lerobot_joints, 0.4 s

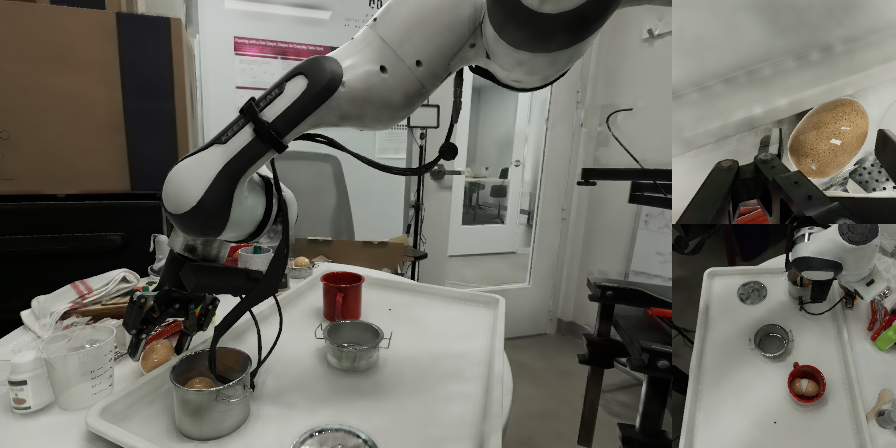R joints 3 80 5 -55 18 151 4, 808 114 28, 27 27 -92, 21 92 33, 69. Camera 350 485 331, 39 -90 -18, -92 -40 1
{"j1.pos": 2.5, "j2.pos": 80.2, "j3.pos": 5.0, "j4.pos": -55.3, "j5.pos": 17.9, "j6.pos": 151.4, "j7.pos": 3.5, "grip.pos": 79}

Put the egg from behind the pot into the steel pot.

{"j1.pos": 2.5, "j2.pos": 79.9, "j3.pos": 5.1, "j4.pos": -55.8, "j5.pos": 17.7, "j6.pos": 151.3, "j7.pos": 3.7, "grip.pos": 28}
